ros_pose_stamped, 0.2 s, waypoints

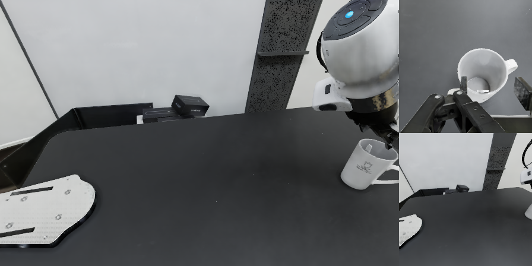R 517 -58 182, 2 -69 -72, -100 -2 -1, 60. Camera 271 448 463, 76 -21 -61, -25 -97 2
pose: {position: {x: 0.5172, y: -0.0582, z: 0.1815}, orientation: {x: 0.659, y: -0.652, z: 0.270, w: 0.259}}
gripper: {position: 0.0603}

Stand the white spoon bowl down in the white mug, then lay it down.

pose: {position: {x: 0.5204, y: -0.0641, z: 0.1564}, orientation: {x: 0.647, y: -0.653, z: 0.279, w: 0.279}}
gripper: {position: 0.0602}
